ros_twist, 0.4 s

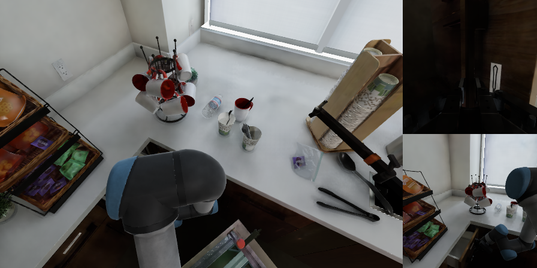R 584 60 -107, 49 31 -82, 69 44 58, 14. Camera 147 4 817, 52 -30 -80, -49 -87 0

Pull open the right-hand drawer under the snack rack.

twist: {linear: {x: -0.051, y: -0.033, z: 0.001}, angular: {x: -0.07, y: 0.10, z: 0.00}}
gripper: {position: 0.000}
